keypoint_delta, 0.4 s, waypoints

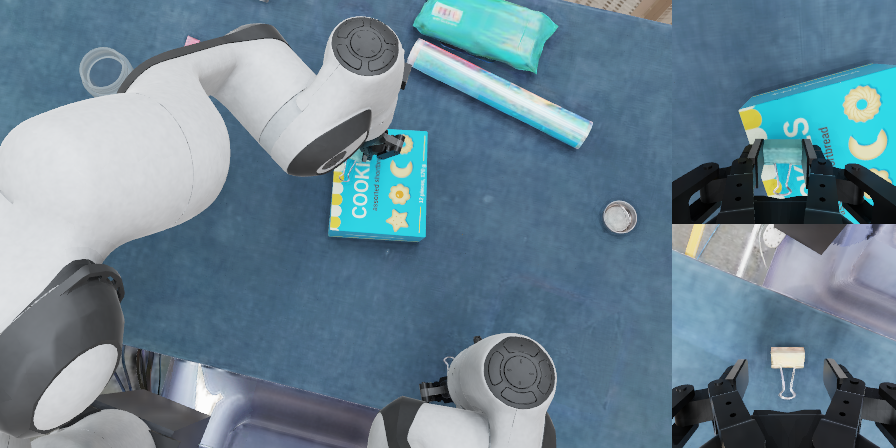R 176 1032 -33, 0 100 -8, -99 -1 -15, 59. L 27 1002 308, -1 100 -2, 95 0 -32, 29. Camera 1086, 0 98 19, 100 0 0

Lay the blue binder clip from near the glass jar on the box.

R499529501503500493494498494 L505501504479500512525501496
